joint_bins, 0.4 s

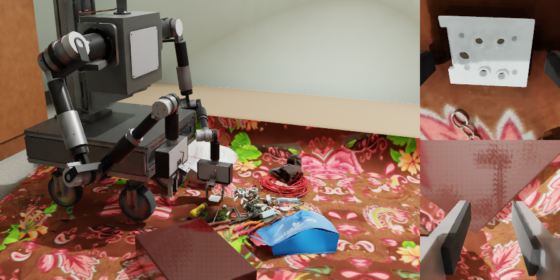R joints 120 -72 -85 -104 19 136 0, 387 -422 317, -3 1 -100, 1 -100 -1, 27. L joints -96 -86 155 -84 -7 84 26, 333 145 18, 0 1 -100, -100 0 0, 67. Camera 944 -1618 967, -32 88 -34, 94 34 0

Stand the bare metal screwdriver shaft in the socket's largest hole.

128 128 128 128 128 128 128 82 128 129 126 118 127 137 101 209
